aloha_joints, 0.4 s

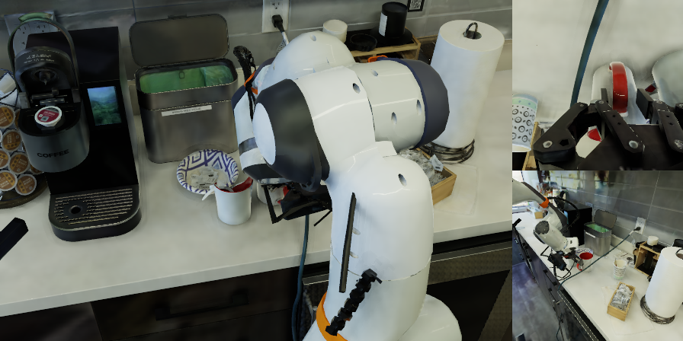R joints 19 8 -10 -137 98 180 -98, 559 7 84, 55 9 -83, -16 99 0, 43. Camera -376 210 974, 74 -11 -66, -15 -99 0
[0.338, 0.146, -0.168, -2.396, 1.715, 3.138, -1.713, 0.49]

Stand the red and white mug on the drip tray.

[0.334, 0.178, -0.171, -2.367, 1.735, 3.123, -1.732, 0.49]
